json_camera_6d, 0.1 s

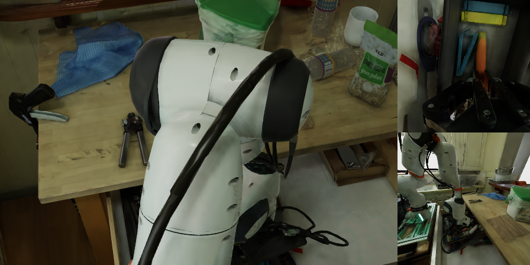R 121 300 1118, 1 71 71, -93 27 -26, 13. Camera 860, 0 -67 -74
{"arm": {"position": [0.121, 0.300, 1.118], "rotation": [0.376, 0.650, -0.660, -0.926, 0.274, -0.259], "gripper": 0.013}}

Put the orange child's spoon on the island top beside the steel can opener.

{"arm": {"position": [0.120, 0.264, 1.078], "rotation": [0.377, 0.649, -0.661, -0.926, 0.274, -0.259], "gripper": 0.000}}
